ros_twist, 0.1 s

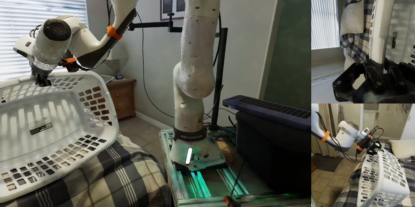R 603 -142 351, 57 -63 -53, -39 35 -85, 34. Camera 188 656 513, -9 -94 -34, -100 9 0

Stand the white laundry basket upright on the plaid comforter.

twist: {linear: {x: 0.001, y: -0.005, z: 0.101}, angular: {x: 0.29, y: 0.27, z: -0.04}}
gripper: {position: 0.000}
